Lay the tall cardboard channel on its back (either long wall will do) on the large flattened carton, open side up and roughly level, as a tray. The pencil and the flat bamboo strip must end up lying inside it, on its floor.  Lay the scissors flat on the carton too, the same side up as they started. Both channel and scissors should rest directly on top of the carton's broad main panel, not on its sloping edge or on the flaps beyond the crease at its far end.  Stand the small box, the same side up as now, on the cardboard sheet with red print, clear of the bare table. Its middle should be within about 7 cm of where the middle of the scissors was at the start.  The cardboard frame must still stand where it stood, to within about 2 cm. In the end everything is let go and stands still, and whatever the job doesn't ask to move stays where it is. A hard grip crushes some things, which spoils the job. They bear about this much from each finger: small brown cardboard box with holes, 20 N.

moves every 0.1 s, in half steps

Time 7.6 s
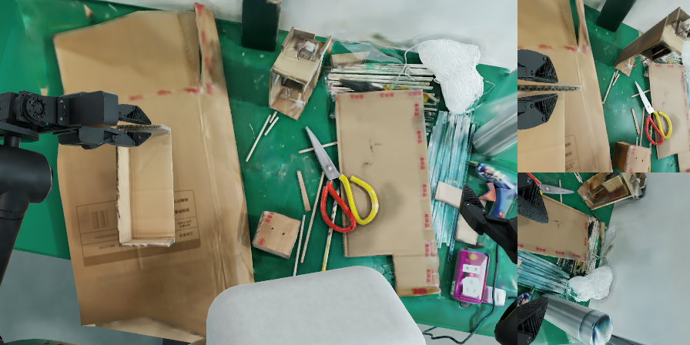C577 R601726300484560578598503518092e579715184 L453741323558581512501514401012e400697231

L371570494481480491490e446444480
L384546499487480493490e457450485
L406526501494484494490e469460490
L440512503498488496490e481476493
L472506500498494500490e492490497
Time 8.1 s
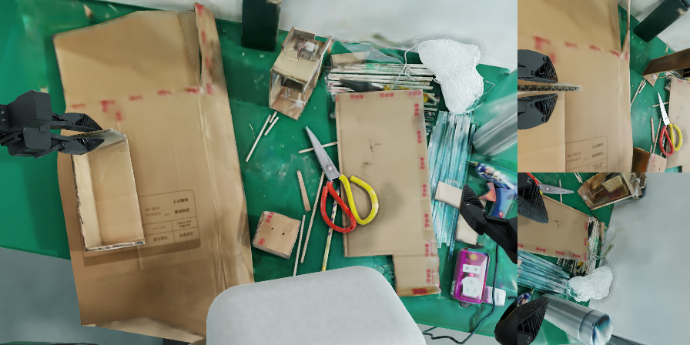C577 R601726300484560578598503518092e579715184 L432749323561578514514507401012e391687228

L492502499
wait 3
L498504498
L498508500
L500510500
L502510500
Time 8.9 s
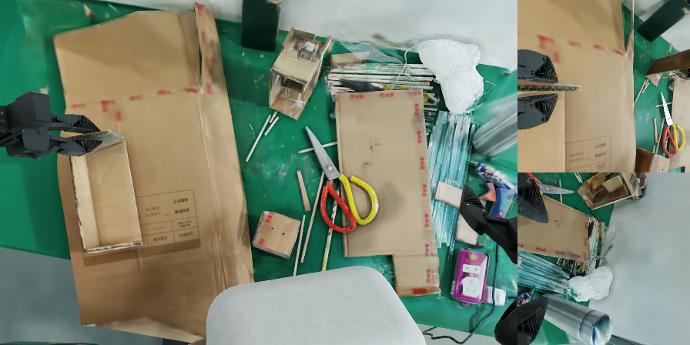C577 R601726300484560578598503518092e579715184 L431751323561578514515506401012e391687228

L502506502
L502506502
L502508502
L502510502
L502508500
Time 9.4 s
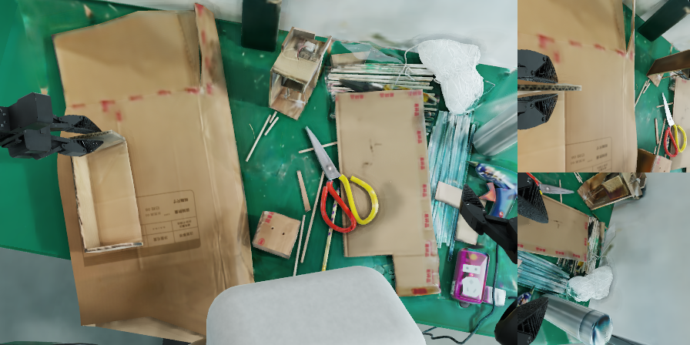C577 R601726300484560578598503518092e579715184 L431752323561578514515506401012e392688229

L502508500
L502510500
L500512500
L500500500
L500500500
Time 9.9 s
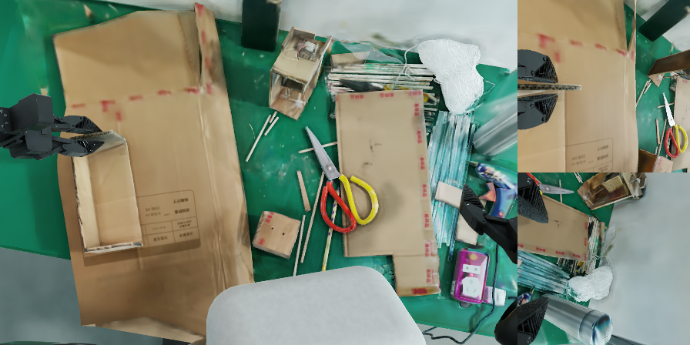C577 R601726300484560578598503518092e579715184 L431753323561578514515506401012e392688229

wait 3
L500502500500500500533
L500502500500500500533
L500500500500500500528
L500500500500500500512
L500500500
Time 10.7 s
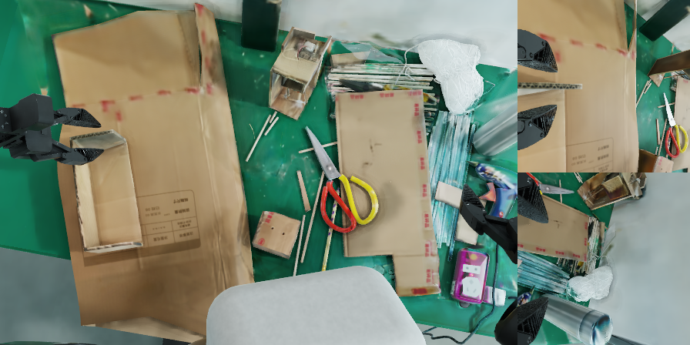C577 R601726300484560578598503518092e579715184 L431754323561578514515506401043e392688229

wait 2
L500500500
L508464499
L516428499
L536428503506516504500
L555448506509532507500
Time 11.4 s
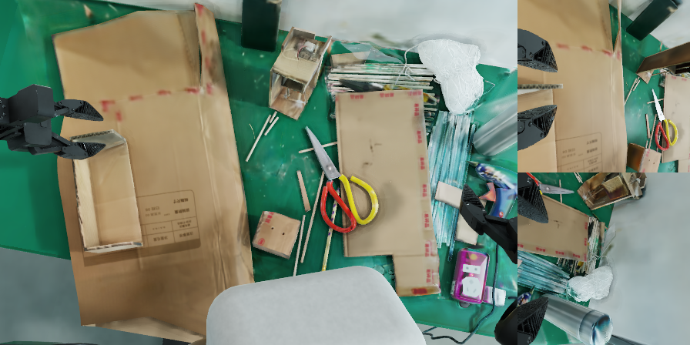C577 R601726300484560578598503518092e579715184 L436743323561579511508508401043e390685230

L563456507507538509500
L563454509507538511500
L539472507504522506500
L514490503502508502500
hold
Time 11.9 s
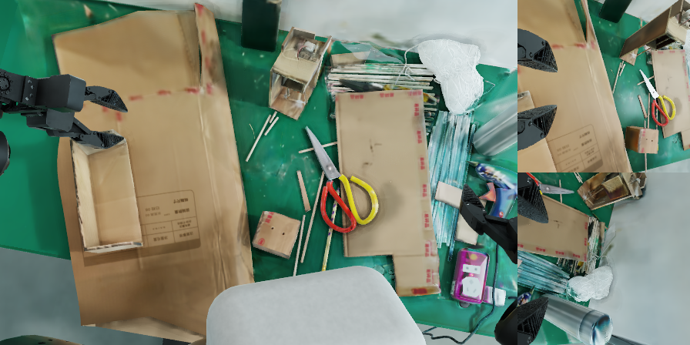C577 R601726300484560578598503518092e579715184 L446736324557582502487511401043e391683239

hold
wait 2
L504504500e502502500
L518518499498500498500e508512503
L540536497496502494500e519524511
L564554493493506492500e531536518
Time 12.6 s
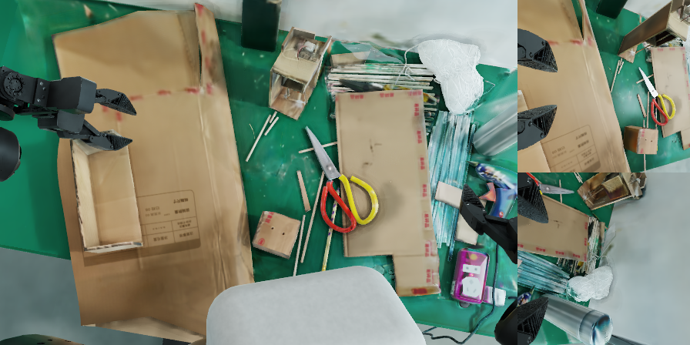C577 R601726300484560578598503518092e579715184 L451741324559581499486510401043e394686240

L589564489493510492500e542544525
L615570485491514493500e555548534
L639572477491520493500e566550543
L660570471493526492500e576548548
L674566464496530496500e584542554
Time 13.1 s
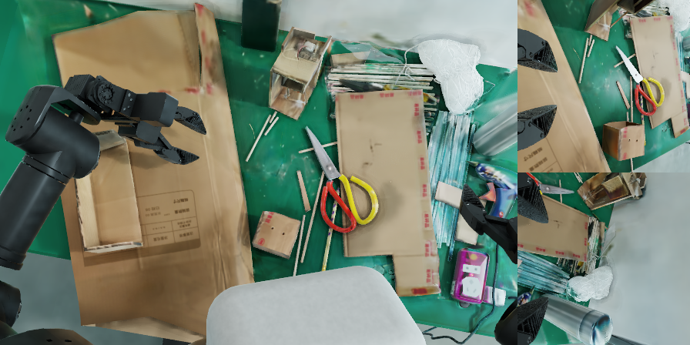C577 R601726300484560578598503518092e579715184 L482759319561578485470505405043e409697250

L683556455500534500500e593534559
L684546447504540502500e597524561
L678538442506544506500e603514562
L664532439511546509500e603504560
L648526440517546509500e601494554
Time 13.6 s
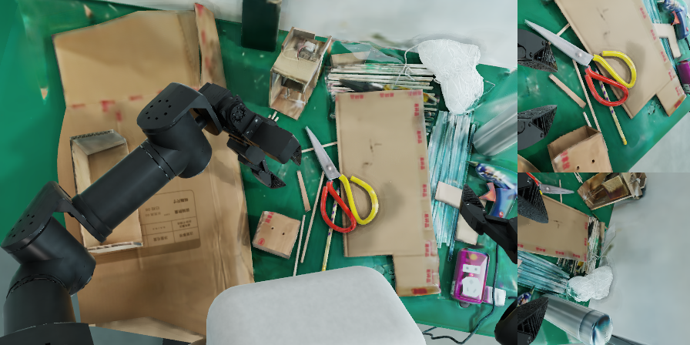C577 R601726300484560578598503518092e579715184 L525770306548582470438508422043e433701265

L626524444519544513500e594486549
L603520452521542514500e590480543
L583516461523538514500e579476536
L564514471521534512500e568476529
L547512480519528511500e556478522
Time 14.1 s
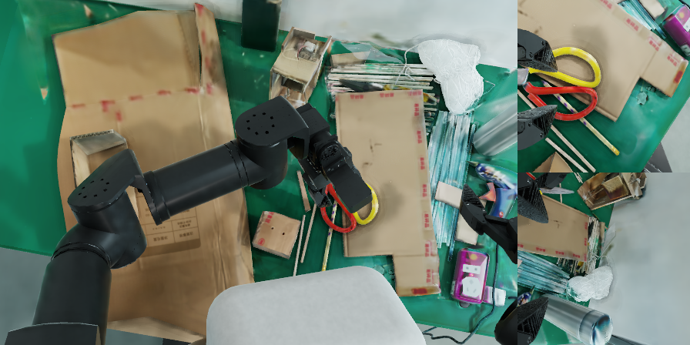C577 R601726300484560578598503518092e579715184 L547775296528592474415512449043e453697274

L531510490515520509500e541484515
L517506493508512505500e525490508
L508502497e508496503
hold
hold
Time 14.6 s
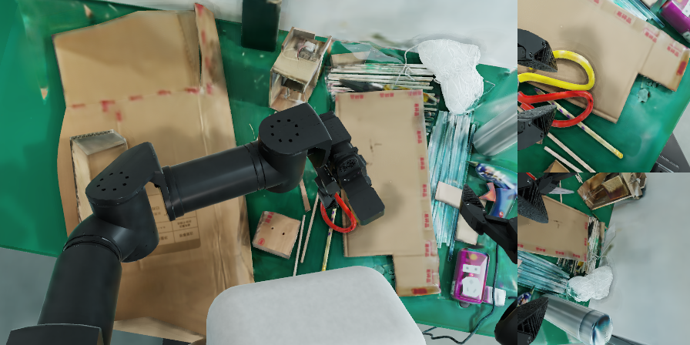C577 R601726300484560578598503518092e579715184 L550776296523594477411511456043e458695276

L504498500
L504498500
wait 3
L500504498
L500508498
L500510496
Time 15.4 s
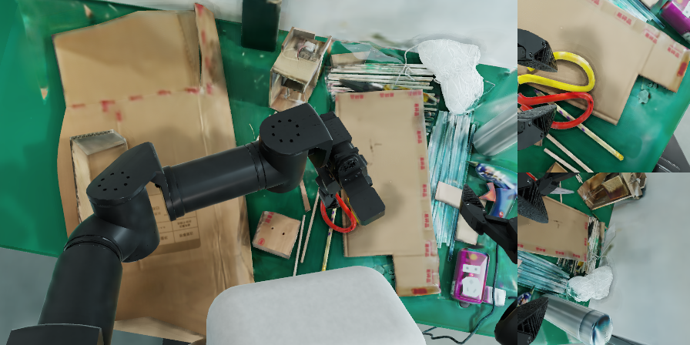C577 R601726300484560578598503518092e579715184 L550776296524594477411512456043e458695276

L500510494
L500508494
L500510496
L500510496
L498512494
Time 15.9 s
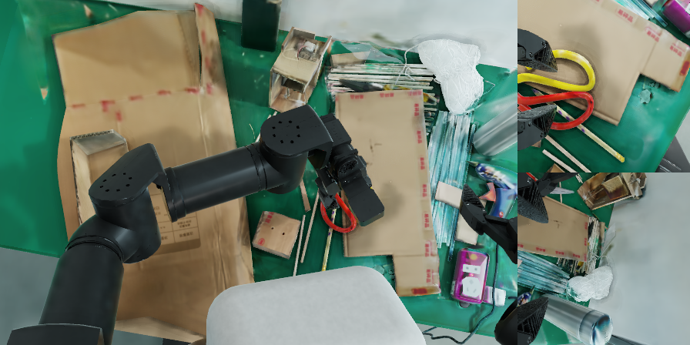C577 R601726300484560578598503518092e579715184 L550778296524594477411512456043e459695275

L500512494e502494506
L500510496e503492508
L496508502
L498508500
L500508498
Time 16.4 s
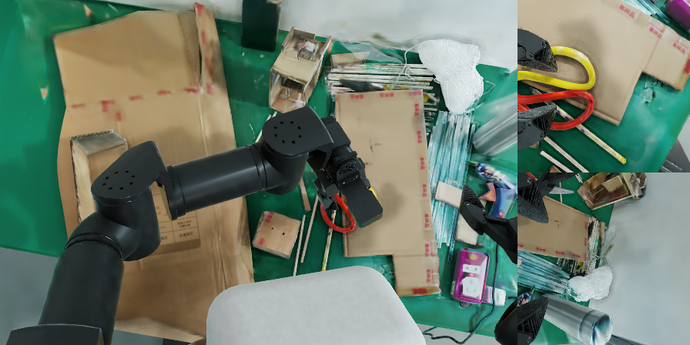C577 R601726300484560578598503518092e579715184 L550780295523594477411512456043e459694276

L500508498
L500510498
L500512496
L500512494
L500512494
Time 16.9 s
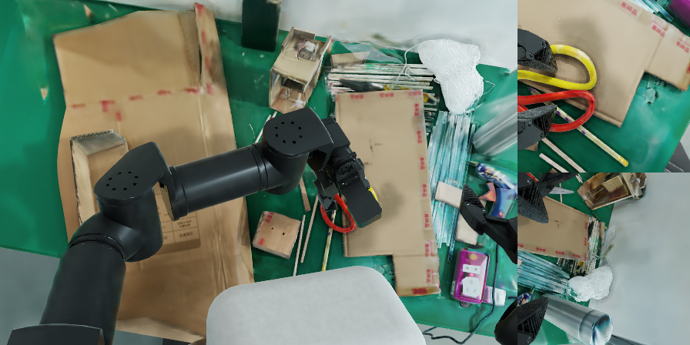C577 R601726300484560578598503518092e579715184 L550782296524594477411512456043e460695276

L500510496
L500500500
L500500500
L500500500
L498498498
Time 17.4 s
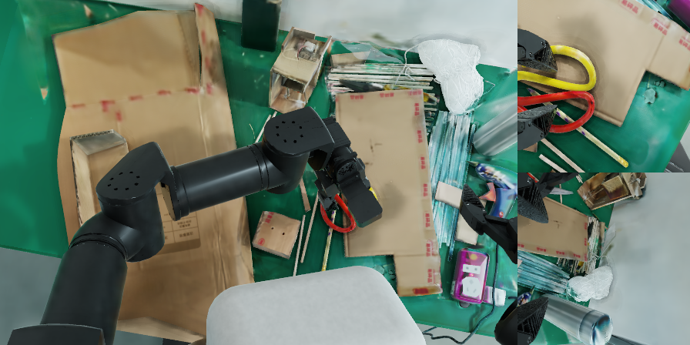C577 R601726300484560578598503518092e579715184 L551782296524594477411512456043e460695276

L496496498
L498498498
hold
hold
hold
L498498500
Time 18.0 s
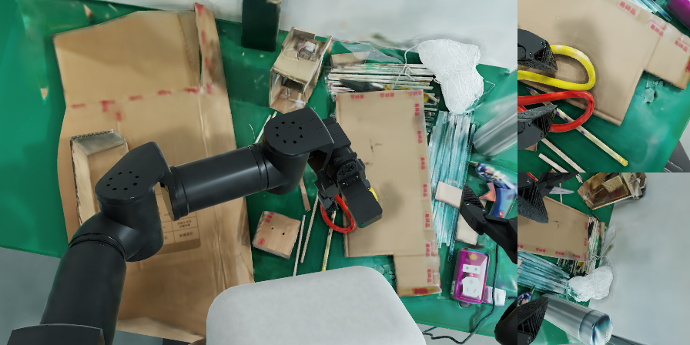C577 R601726300484560578598503518092e579715184 L550782295523594477411512457043e460695276

L498496500
L498496500500500500460
L498498500500500500460
L500498500500500500465
L500500500500500500468
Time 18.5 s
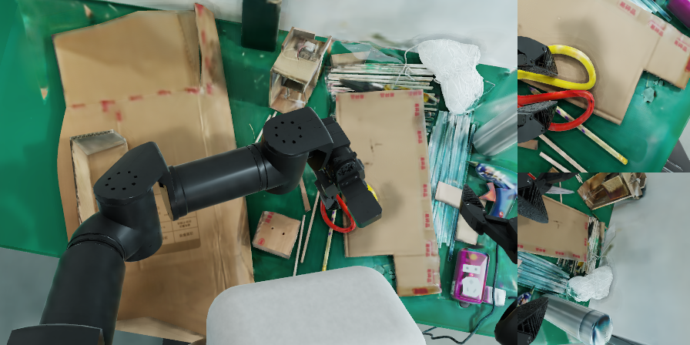C577 R601726300484560578598503518092e579715184 L550782295523594477411511456032e459694276

L500500500500500500468
L500500500500500500468
L501468486
L502436470
L506404477
L504392494
L466404501502508500490
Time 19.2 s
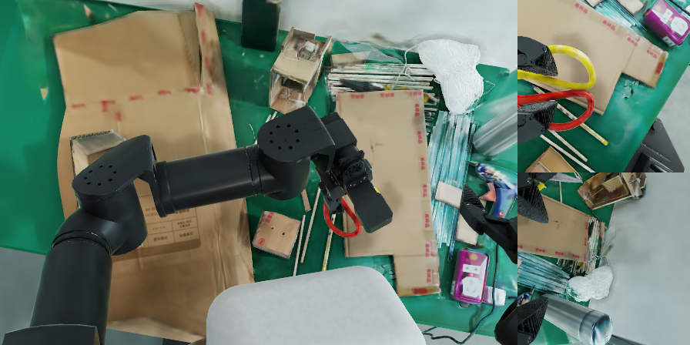C577 R601726300484560578598503518092e579715184 L549763291522595476410510457032e452692278

L427424496502514504490
L405434495503516508490
L409432493503518508490e425452522
L409432495503518508490e427444520
L404434498505518510490
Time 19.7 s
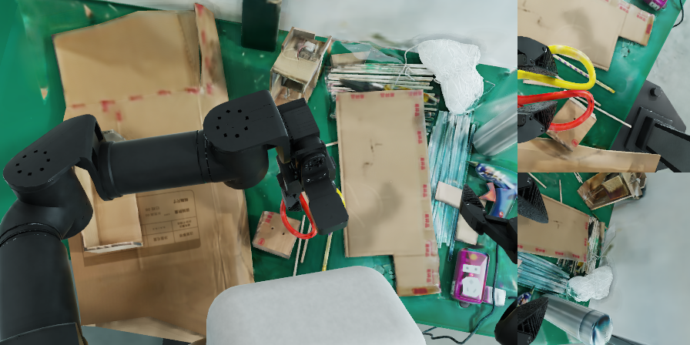C577 R601726300484560578598503518092e579715184 L526746289511596474404504471032e436683282

L444462498502510504490
L486488501
hold
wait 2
L486510503502502502490e492496499
L449536516506504504490e463484495
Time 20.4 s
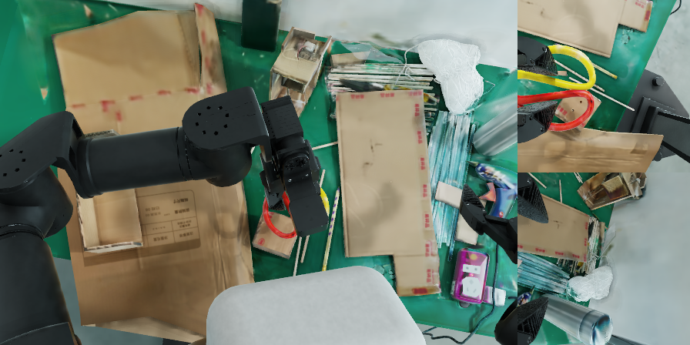C577 R601726300484560578598503518092e579715184 L519744289510597476403503475033e428679282

L396566526511508507490e429470486
L347586522509508511490e403458471
L320590502503508510490e392452458
L312580477497506508490e391448446
L326562456492502505490e405452439
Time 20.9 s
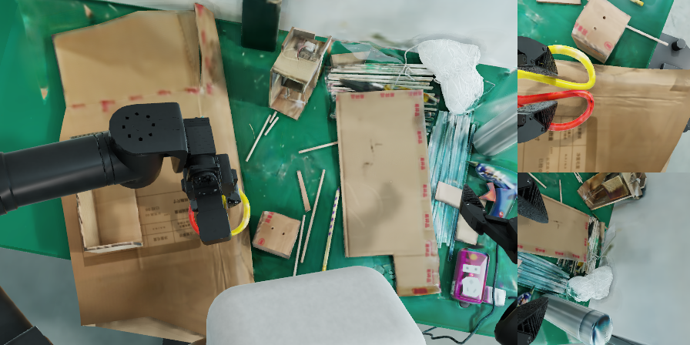C577 R601726300484560578598503518092e579715184 L481763289504598479402500482033e406669274

L362544449490500503490e427462446
L415524461492500503490e457476463
L465508483e483490485
L494500496
L500500502
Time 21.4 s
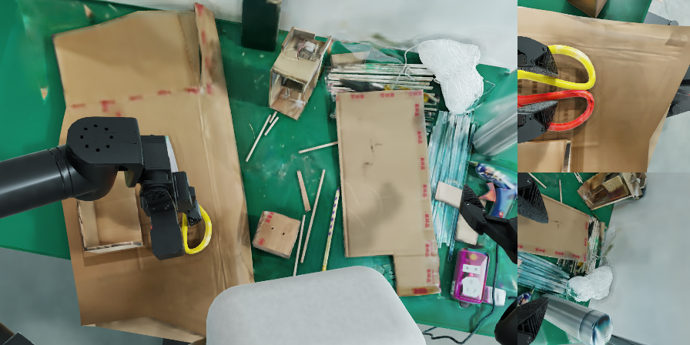C577 R601726300484560578598503518092e579715184 L466768283503597474402498483032e397664267

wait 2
L498504502
L498508502
L500510500
L502510498
L500508496
L500508498
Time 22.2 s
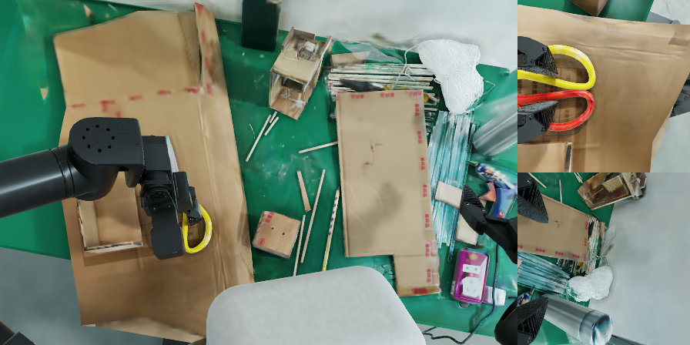C577 R601726300484560578598503518092e579715184 L466769283503597475402498483032e398665267

L500510498
L500512498
L500510498
L500510498
L500510496
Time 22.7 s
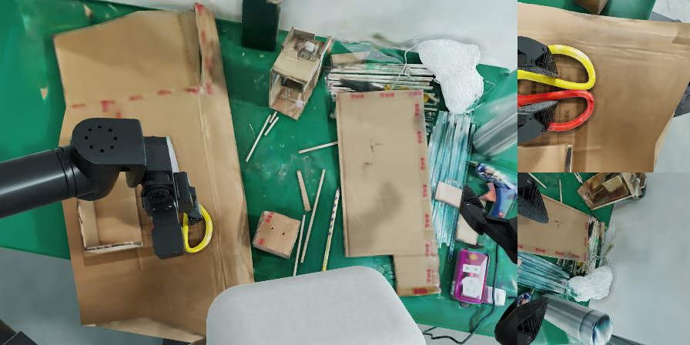C577 R601726300484560578598503518092e579715184 L466771283503597475402499482032e398665267

L500508496
L500508496
L500510498
L500510498
L500500500
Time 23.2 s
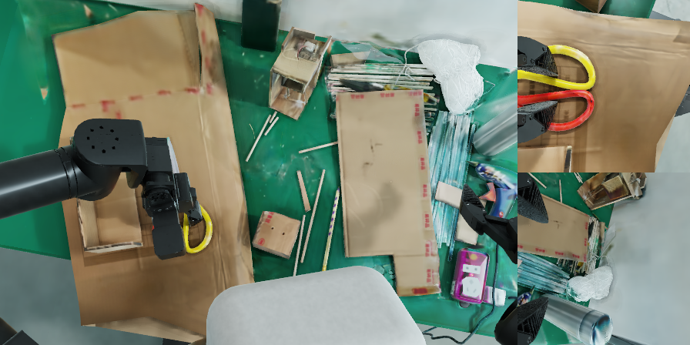C577 R601726300484560578598503518092e579715184 L466772283503597475402498483032e399666268

L500500500
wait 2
L500500500500500500514
L500500500500500500513
L500500500500500500511
L500500500500500500505
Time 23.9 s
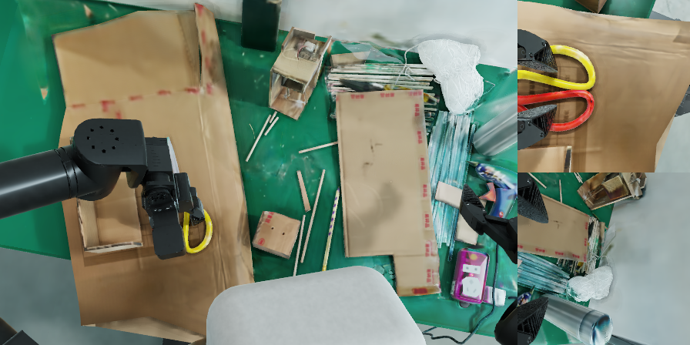C577 R601726300484560578598503518092e579715184 L466772283503597475402498483043e399666267

hold
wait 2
L500472500
L500442500
L502434506
L502444506
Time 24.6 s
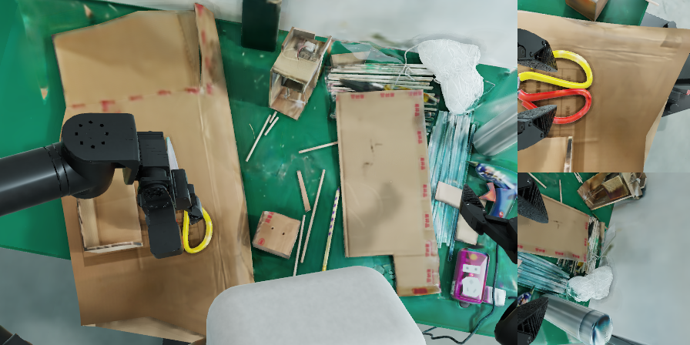C577 R601726300484560578598503518092e579715184 L466763283503597474401498483043e397662267

L524436502502500500488
L548424502502500500488
L562418503502502498478
L562418503502502498484
L538452503502500498489
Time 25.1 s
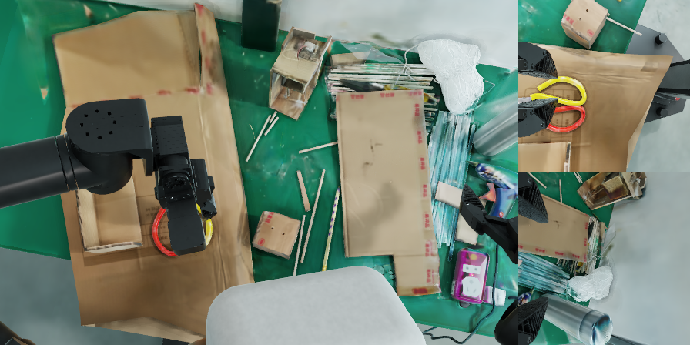C577 R601726300484560578598503518092e579715184 L477745283503597474402498483023e398659270

L514484503
hold
hold
hold
R492504503500498500500e500500500
R469512510498490498500e502500504
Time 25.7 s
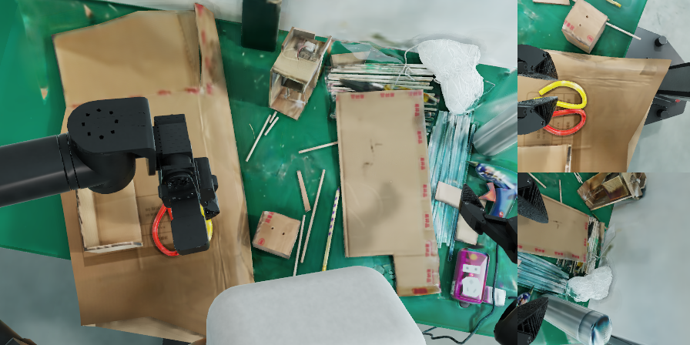C577 R600727300483560578598502519092e579715184 L478744283503597475402498483020e399658270

R435524519496478498500e507502508
R402536526496466496500e509502509
R377548522494460494500e509502511
R352558510490452495500e511502511
R335564495489446493500e513502513
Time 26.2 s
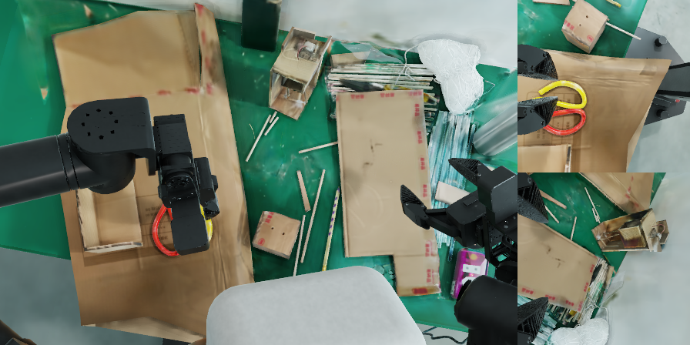C577 R571738304462566565586500551092e581715186 L478744283503597475402498482020e399658270

R328572475489442491500e511500509
R324576452489440489500e511500507
R334574433489442489500e510500505
R349570418489444489500e510498505
R373564412489448489500e510498505
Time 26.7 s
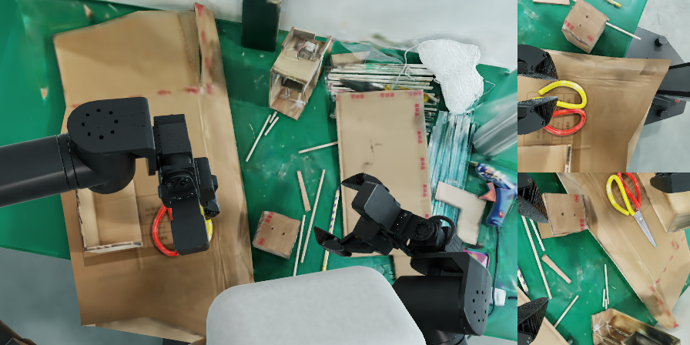C577 R531756290444576534551498586092e584715188 L478744283503597475402498482020e399658270

R397554416491456491500e508498503
R426540432496466494500e506498502
R458524455496480496500e504498500
R486512481498492498500e502500502
R496502496
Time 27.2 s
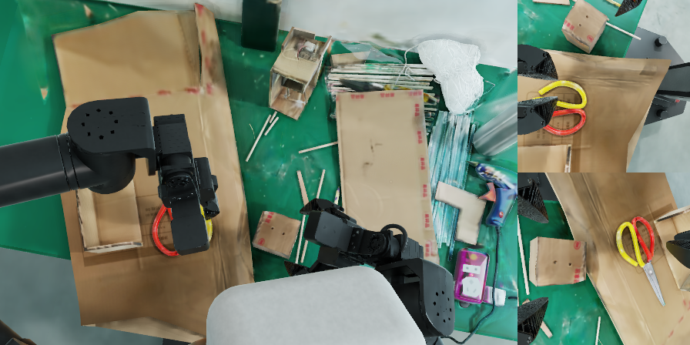C577 R518763278441579519531500595092e585715188 L478744283503597475402498482020e399658270

hold
hold
hold
R492514507500502500500
R481526512500506500500
R475526508
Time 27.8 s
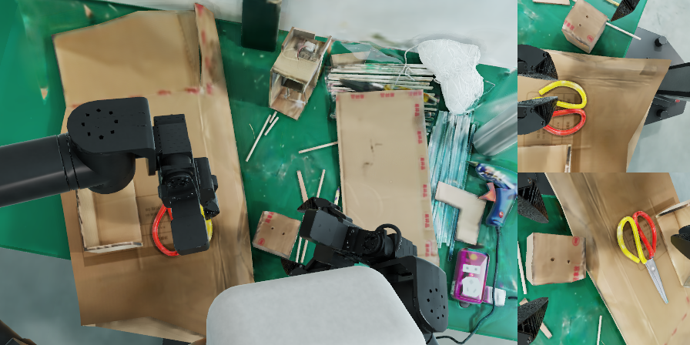C577 R516766279442579521534500594092e583715188 L478744283503597475402498482020e399658270

R476524506e499504516
R481522508e508504519
R482522505
R482522503
R480522506
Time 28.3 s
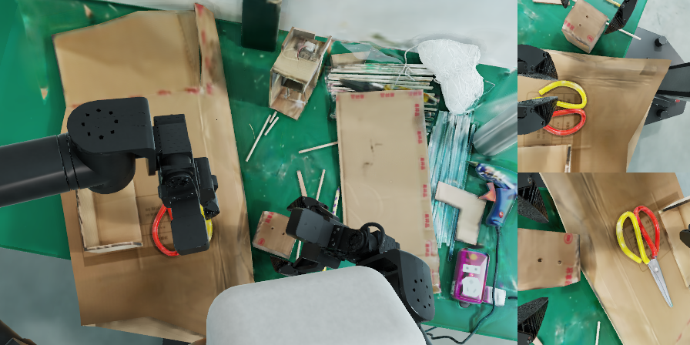C577 R512772281442579521534500594092e582716191 L478744283503597475402498482020e399658270

R486514503500500500495
R494504500500500500495e507500509
R498498500500500500495e511500509
R500498502500498500494
R498498500500498500494
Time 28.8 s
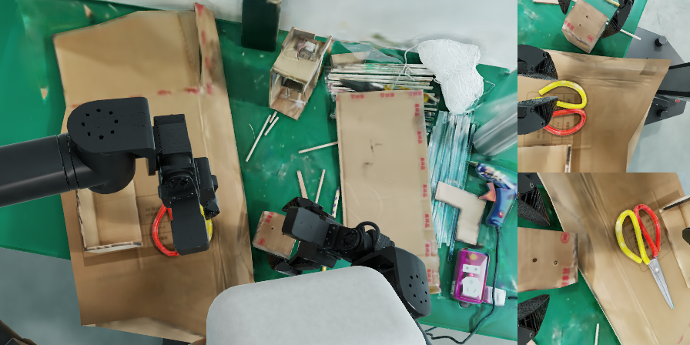C577 R510773281442579521534500594086e583716193 L478744283503597475402498482020e399658270

R498500500500500500494
R498500500500500500494
R500500500500500500494
R500500500500500500494
R500500500500500500494
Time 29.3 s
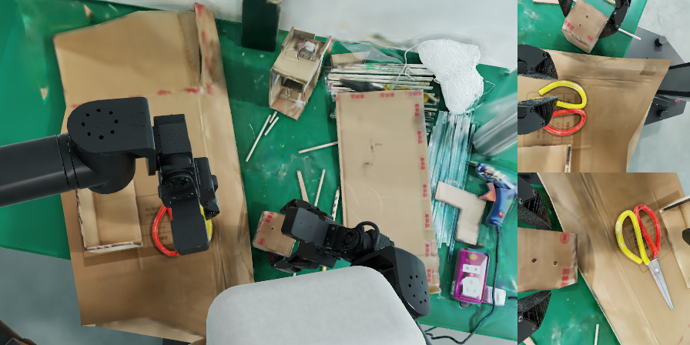C577 R510774281442579521534500594077e583716193 L478744283503597475402498482020e399658270

R500500500500500500494
R500500500500500500494
R500500500500500500494
R500500500500500500494
hold
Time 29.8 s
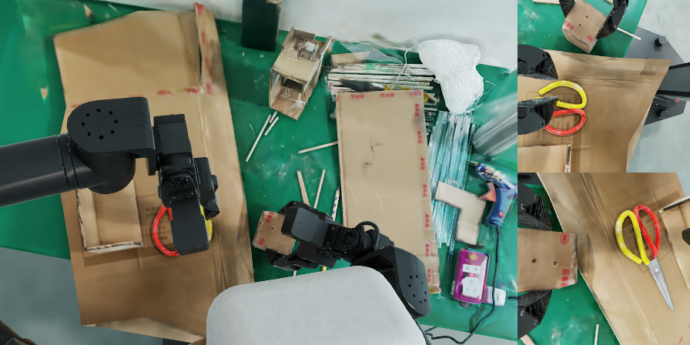C577 R510773281442579521534500594071e583716193 L478744283503597475402498482020e399658270

hold
hold
R500474500500500500507
R500450500
R526434524504484496500
R556436544505468492500
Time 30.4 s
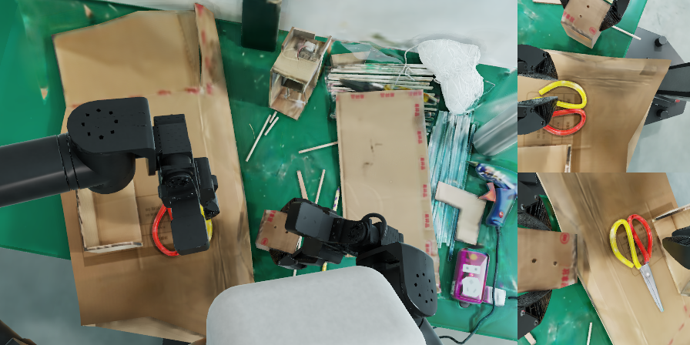C577 R513764282442580515526500597071e587716198 L478744283503597475402498482020e399658270

R577436566509464487500
R577436566507466487500
R547462542506482494500
R518486521
hold
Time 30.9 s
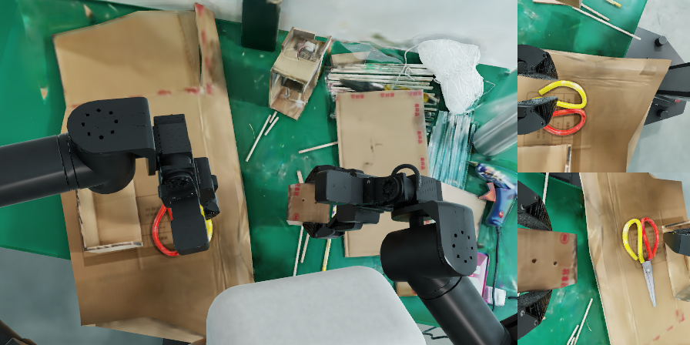C577 R525755292445583508507495600071e598713213 L478744283503597475402498482020e399658270

hold
hold
R506508504500498498500e502498506
R524524518500494496500e514492519
R549540538499490492500e527484534
R575548556499488490500e536476545
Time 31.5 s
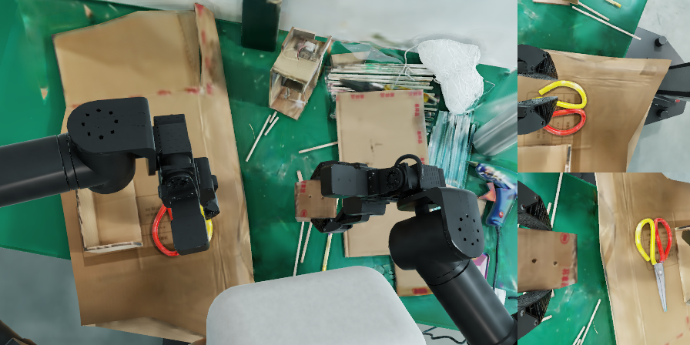C577 R530761295447585504500496600071e601710217 L478744283503597475402498482020e399658270

R592542569500490494500e540470551
R600530574e540466547
R600516572502500498500e537466541
R583502562504500500500e531470534
R555498542e520480521
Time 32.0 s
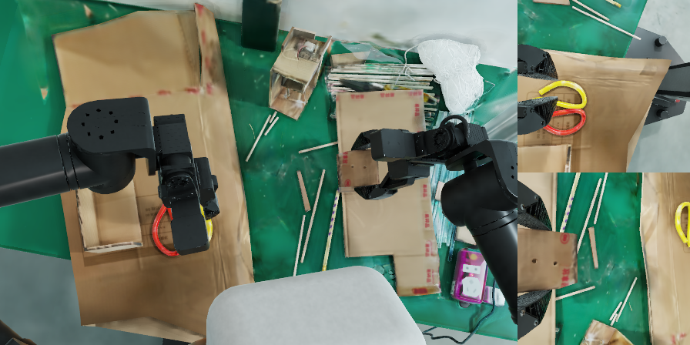C577 R552766311448585502496495600071e610703227 L478744283503597475402498482020e399658270

R524498520e507492508
R504498506
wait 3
R498502500
R498506500
R500510500
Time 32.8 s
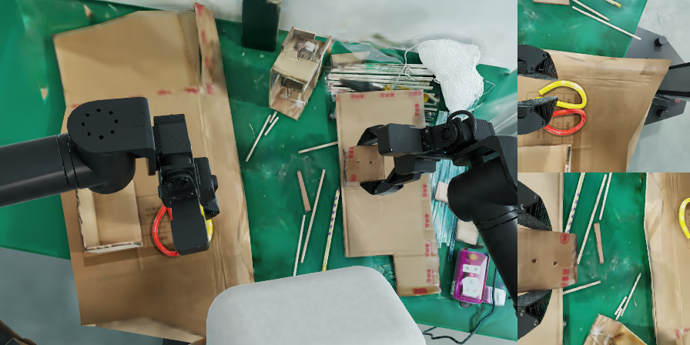C577 R553767312448585503496494600071e610702228 L478744283503597475402498482020e399658270

R500508500
R500510500
R498512500
R500508498
R498506498
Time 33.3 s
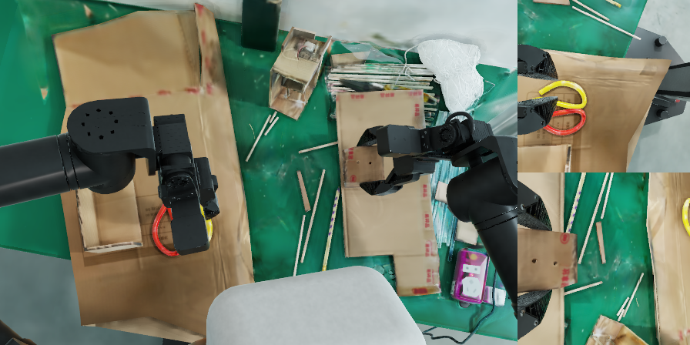C577 R554768312448585503497495600071e610703228 L478744283503597475402498482020e399658270

R500508500
R500510500
R500510498
R500512498
R500500500
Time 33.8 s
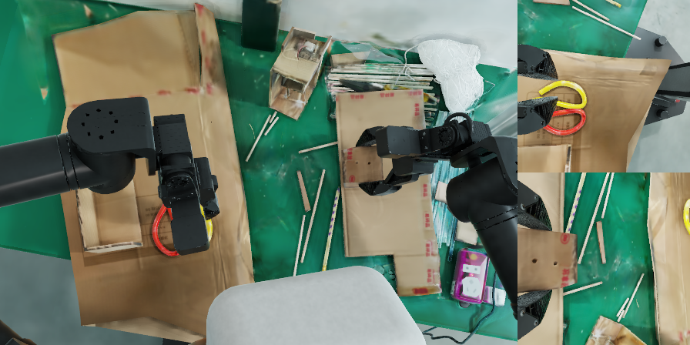C577 R553769313447585503496494600071e610703228 L478744283503597475402498482020e399658270

R500500500
hold
hold
hold
R500502500500498500519
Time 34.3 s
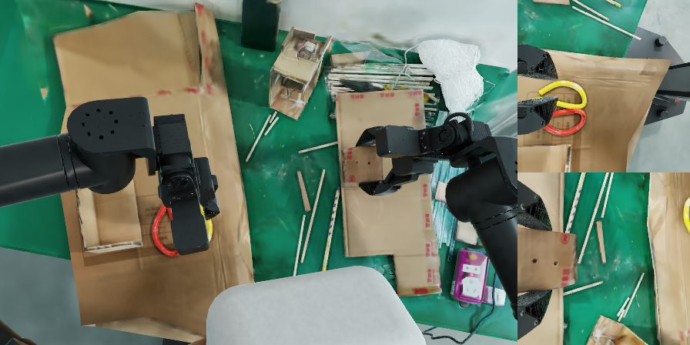C577 R553769313447585503496494600072e609703228 L478744283503597475402498482020e399658270

R500502500500498500519
R500500500500500500516
R500500498500500500508
R500500500
hold
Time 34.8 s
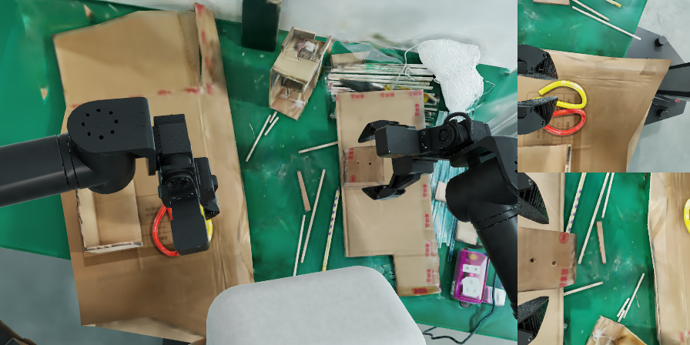C577 R553770312448585503496494600090e610702228 L478744283503597475402498482020e399658270

hold
hold
R522466494
R545432490
R565420485
R566426475
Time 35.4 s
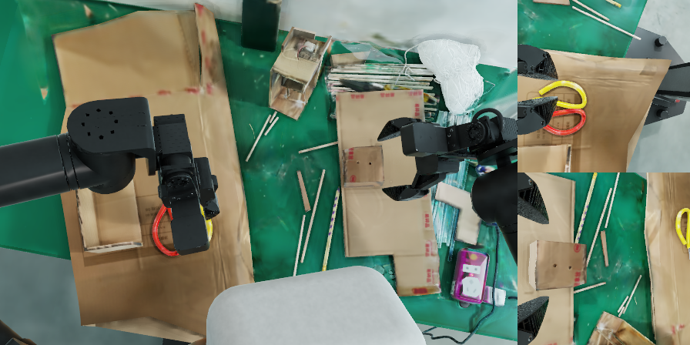C577 R562757309447585502496495600090e617698224 L478744283503597475402498482020e399658270

R566432469
R566430469
R568430467
R568432469e553438462
R541460481e534456477
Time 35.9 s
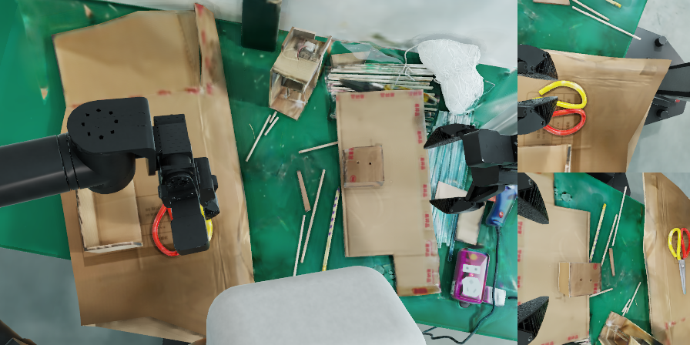C577 R578740301447585503496494600090e628687216 L478744283503597475402498482020e399658270

R516488495
R496502498
hold
hold
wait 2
L506506506502502500500e506504506
